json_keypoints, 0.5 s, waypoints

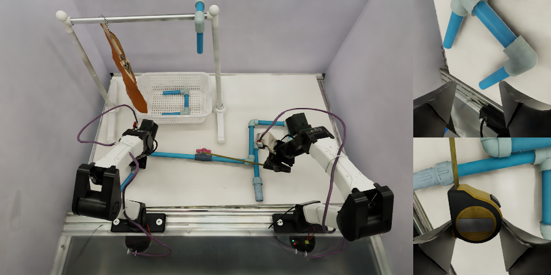R 206 -219 114, 8 43 -90, 98 -22 -2, 54. L 205 374 84, 14 60 -79, 7 -80 -60, 57. Camera -164 49 967, 49 0 -87, 0 -100 0
{"right": {"points": [196.4, -271.3, 222.1, 170.2, -211.2, 115.0, 242.7, -227.6, 113.8]}, "left": {"points": [187.5, 301.5, 178.5, 207.5, 342.8, 61.2, 202.1, 404.2, 107.0]}}

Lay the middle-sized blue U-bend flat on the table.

{"right": {"points": [169.8, -180.0, 212.9, 161.2, -121.3, 105.7, 208.5, -136.9, 104.9]}, "left": {"points": [219.6, 329.9, 192.3, 250.2, 342.4, 68.5, 210.6, 416.7, 98.6]}}
